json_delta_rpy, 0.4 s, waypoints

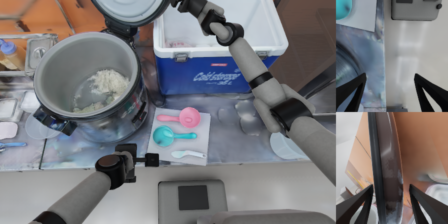R 706 141 495, 71 69 14, 65 -56 -50, 58. L 202 311 181, 0 1 -100, -100 0 0, 79. Camera 94 183 900, 40 -2 -92, -4 -100 1

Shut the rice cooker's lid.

{"right": {"position": {"x": -19.1, "y": 19.2, "z": 16.1}, "rotation": {"roll": -3.9, "pitch": -7.4, "yaw": 2.1}, "grip": 0.49}, "left": {"position": {"x": 0.3, "y": 0.0, "z": 0.2}, "grip": 0.89}}
